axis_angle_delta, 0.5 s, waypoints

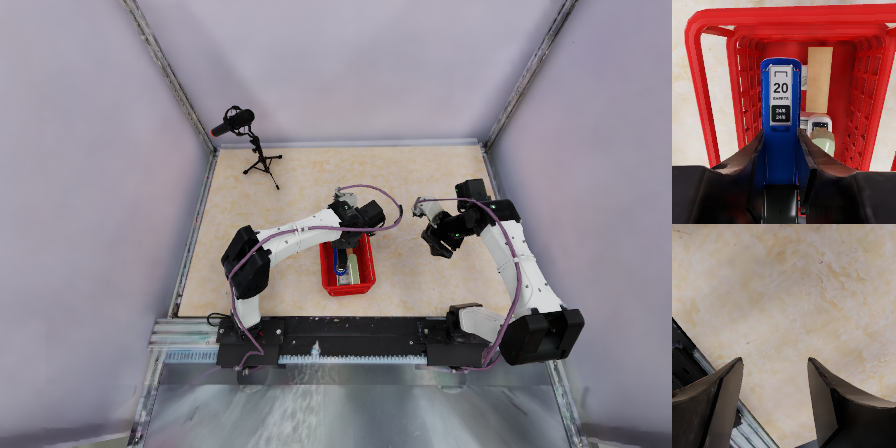R 213 -244 182, 23 41 -88, 87 -50 0, 55. L 248 34 125, 47 17 -87, 8 -99 -14, 23. Camera -159 18 973, 49 3 -87, 0 -100 -3

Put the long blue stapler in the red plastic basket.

right gripper: 5.5
left position: 0.3 0.3 -6.2; rotation: -0.99 -0.14 -0.04 3.6; gripper: 0.0
